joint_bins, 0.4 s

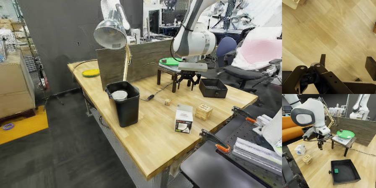R joints 13 24 -18 -141 26 162 22, 464 -73 95, 0 1 -100, 78 63 1, 71. Camera 28 568 479, 70 -51 -50, -59 -80 -2

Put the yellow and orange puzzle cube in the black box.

137 139 136 138 131 130 144 208
